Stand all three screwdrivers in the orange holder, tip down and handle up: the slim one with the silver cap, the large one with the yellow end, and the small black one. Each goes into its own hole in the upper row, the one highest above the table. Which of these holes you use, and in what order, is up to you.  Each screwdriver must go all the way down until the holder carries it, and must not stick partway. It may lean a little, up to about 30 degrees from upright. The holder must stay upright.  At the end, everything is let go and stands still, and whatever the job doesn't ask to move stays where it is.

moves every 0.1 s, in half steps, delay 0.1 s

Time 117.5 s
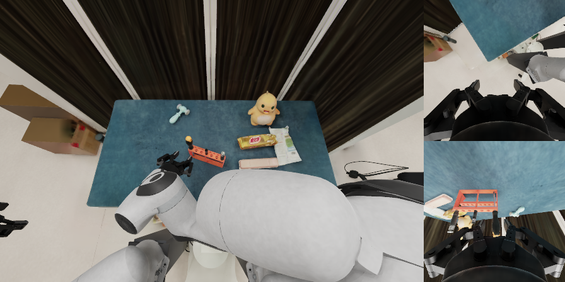C567 R469664302526565572406500534048e542548232 L360629247503600498586497450085e447551167

done
